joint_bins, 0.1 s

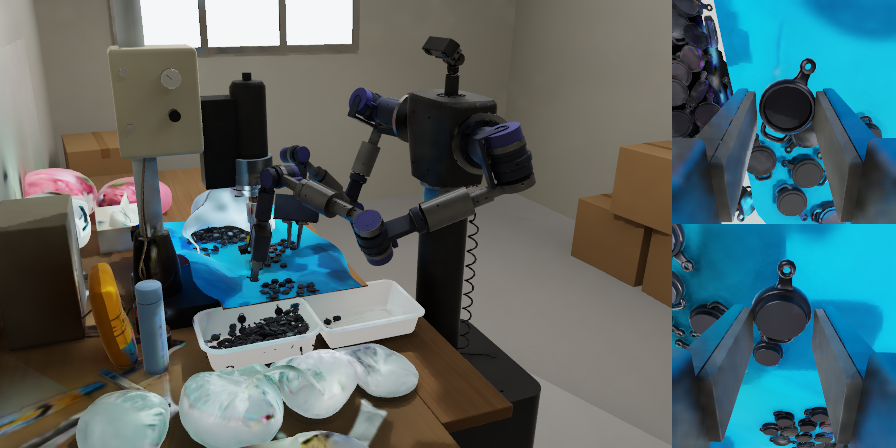R joints 116 -91 -84 -110 15 120 144, 412 -193 148, 21 29 -94, -82 57 -1, 25. L joints 20 89 -28 -58 -54 89 -56, 602 46 166, 15 -11 -98, -16 -98 8, 25. Camera 935 1678 930, -32 -88 -34, -94 34 0

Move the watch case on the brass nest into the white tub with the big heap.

128 128 128 128 128 128 128 39 130 125 126 126 128 126 127 40
